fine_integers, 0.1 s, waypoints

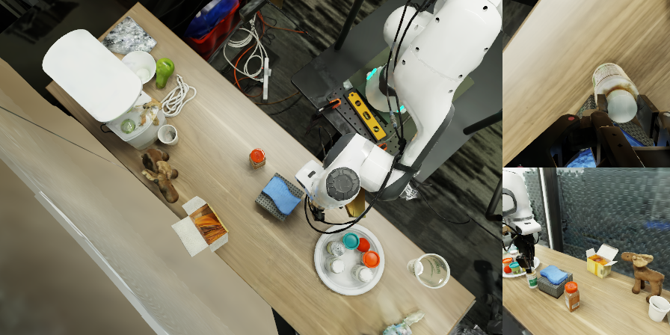R 463 129 104, -1 0 -100, 65 76 -1, 27. Camera 677 96 1165, -12 -15 -98, -78 62 0
46274,12946,10362,-10931,-29299,35,2727

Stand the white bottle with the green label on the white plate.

47926,17758,17725,-10941,-29317,-52,34
